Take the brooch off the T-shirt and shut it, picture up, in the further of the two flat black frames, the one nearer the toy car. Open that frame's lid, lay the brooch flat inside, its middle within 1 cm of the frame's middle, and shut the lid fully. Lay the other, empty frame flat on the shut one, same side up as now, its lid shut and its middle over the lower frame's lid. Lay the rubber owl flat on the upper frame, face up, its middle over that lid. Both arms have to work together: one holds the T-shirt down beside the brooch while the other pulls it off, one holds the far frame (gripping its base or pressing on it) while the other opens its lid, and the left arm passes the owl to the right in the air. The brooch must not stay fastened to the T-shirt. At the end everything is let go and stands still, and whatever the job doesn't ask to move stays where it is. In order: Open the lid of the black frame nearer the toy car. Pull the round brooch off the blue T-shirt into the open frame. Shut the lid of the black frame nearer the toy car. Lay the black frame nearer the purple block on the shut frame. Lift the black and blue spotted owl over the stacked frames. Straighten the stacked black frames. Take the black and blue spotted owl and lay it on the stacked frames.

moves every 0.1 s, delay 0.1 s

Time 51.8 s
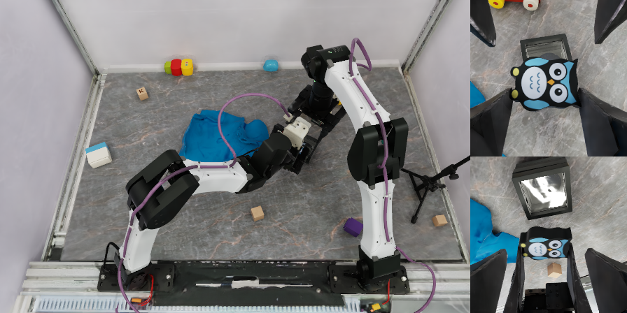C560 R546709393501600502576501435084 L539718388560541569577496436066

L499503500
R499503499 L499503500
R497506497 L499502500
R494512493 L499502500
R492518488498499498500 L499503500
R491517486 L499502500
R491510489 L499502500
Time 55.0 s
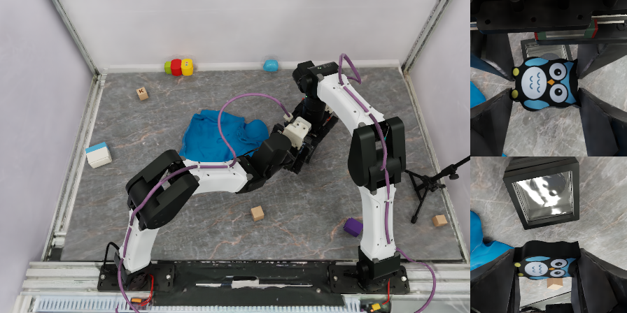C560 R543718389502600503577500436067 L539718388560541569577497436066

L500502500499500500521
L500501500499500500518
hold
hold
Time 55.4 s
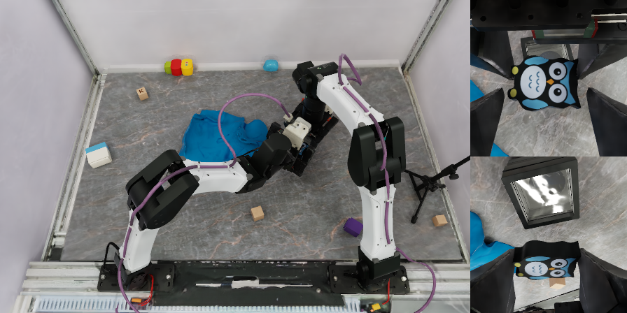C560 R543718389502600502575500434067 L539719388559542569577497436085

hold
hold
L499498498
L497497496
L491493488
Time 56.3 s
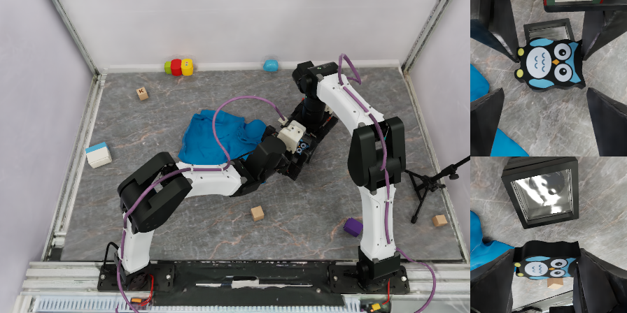C560 R543718389502600502577500436067 L534718384559543568577497436085

R506502508 L478476470
R514503517 L482486478
R520505526 L484497483500498502500
R523509528501501501490 L489505488499498503500
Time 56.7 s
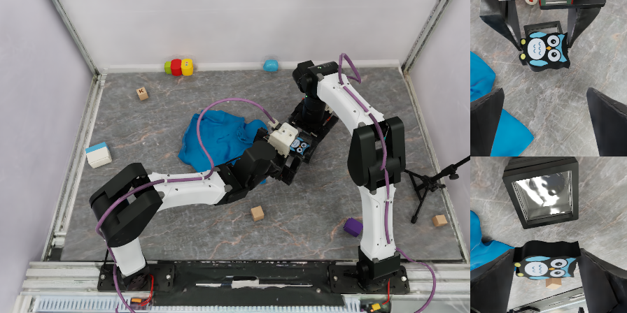C560 R544718390502600503578500437067 L529707377562539569576495435085

R522513524 L491509491499498503500
R514515513 L493507493499499503500
R505516511 L493505494
R500516510 L494505494
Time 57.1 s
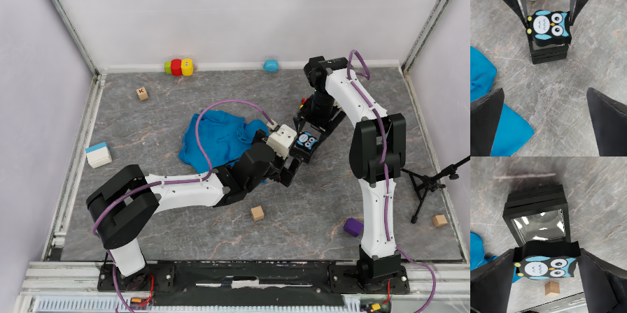C560 R550721395502600501577499436067 L528708376561540569576495436085

R500518510 L494504494
R500517507 L495503495
R501516505 L497500496
R501514504 L499499498
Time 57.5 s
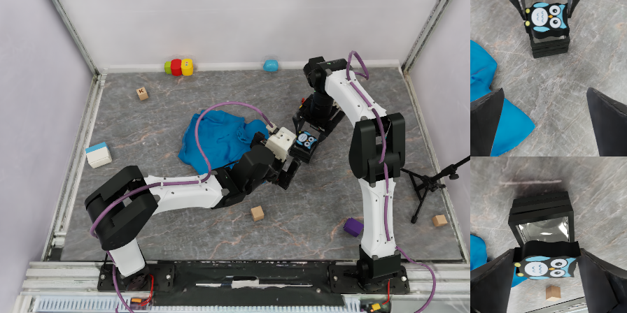C560 R550722396501600503577501437067 L527709374560542569577496436085

R501512504
R501512503
R502512503
R502511502499501500519
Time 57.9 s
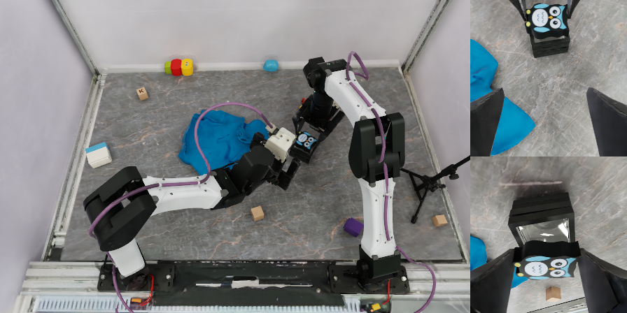C560 R550723397501600503578501437067 L527709374559542569577497436085

R502507502499501500519
R501502502500501500517
R501500502
hold
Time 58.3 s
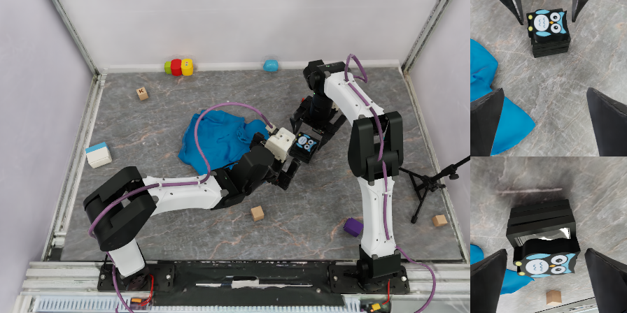C560 R550726397501600502577500436084 L527709374559542569577497436085

R500498501
hold
R500494501
R500489501
R500475501
R500461502
R502451503503500499500
R504450500503500496500
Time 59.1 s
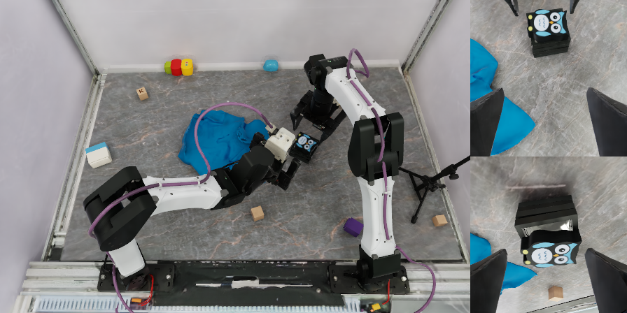C560 R550720399501600505577503436084 L527709374559542569577497436085

R507462495501500495500
R508473493500500494500
R507487492498500494500
R506495493497500495500
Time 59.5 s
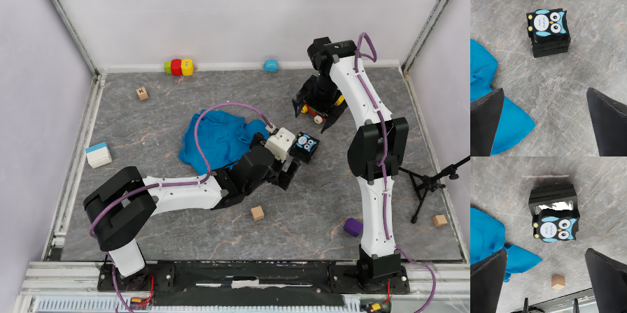C560 R550708401501599510577506437084 L527709374559542569577497436085

R504497495498500496500
R503497497499500496500
R503496498500500497500
R503495499501500497500
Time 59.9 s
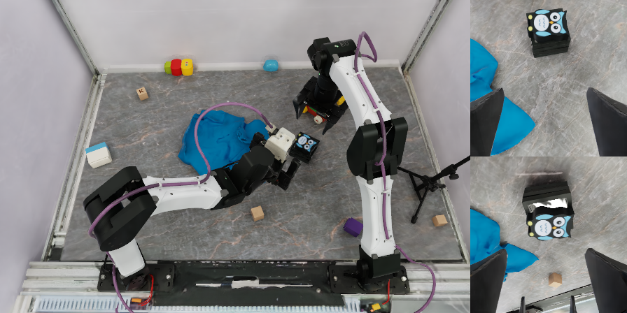C560 R551708400503600508577503437084 L527709374559542569577497436085

R502496499
R501497499
R501497500
R501497500
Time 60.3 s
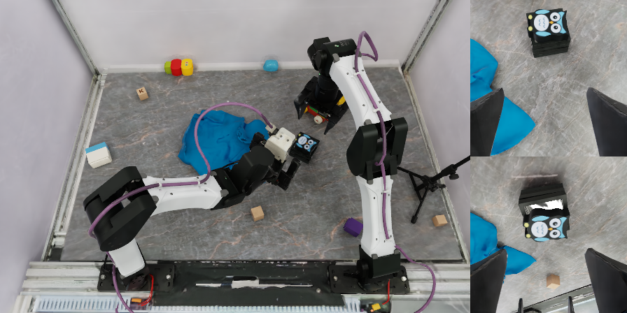C560 R552708399505600508577501436084 L527709374559542569577497436085

R500497500
R499497500
R499497500
R499497500
R499497500
R499497500
R499497500
R499497500
R500497500
R500497500
R500498500
R499498500
R499498500
hold
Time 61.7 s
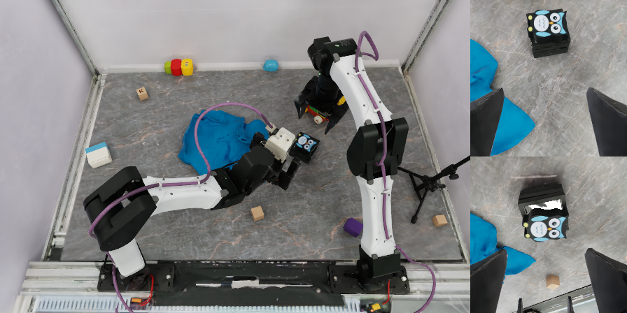C560 R552707399505600508577501436084 L527709374559541569577497436085

hold
hold
hold
hold
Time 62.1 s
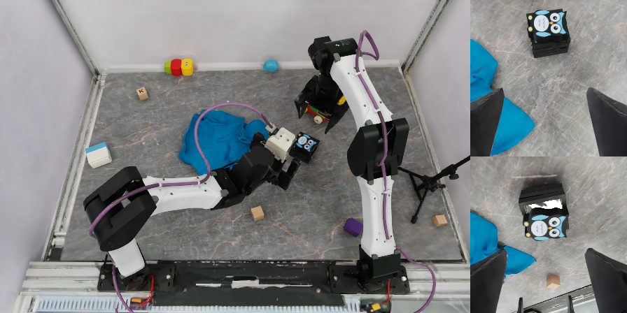C560 R552707399505599509577501436084 L527709374559541569577497436085

done
